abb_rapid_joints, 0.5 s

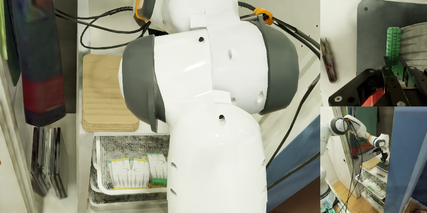R joints 15 38 -25 -96 17 132 71, 674 -82 98, -1 -4 -100, 100 7 -1, 17. Camera -10 184 885, 55 -22 -81, -9 -98 20
MoveAbsJ [15.5,38.5,-25.4,-96.1,16.6,131.7,70.9], vmax, fine, tool0;
g_MoveTo 17.1;

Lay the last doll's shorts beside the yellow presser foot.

MoveAbsJ [15.4,34.9,-24.2,-105.8,19.2,138.2,67.3], vmax, fine, tool0;
g_MoveTo 0.0;
